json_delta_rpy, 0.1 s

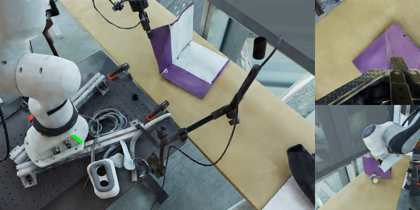R 500 172 203, -3 -56 -83, 49 72 -50, 2. Camera 15 -503 990, 32 41 -86, 79 -62 0

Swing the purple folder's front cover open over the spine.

{"arm": {"position": {"x": 2.1, "y": -1.8, "z": 0.2}, "rotation": {"roll": 0.6, "pitch": 0.1, "yaw": -0.1}, "grip": 0.00}}
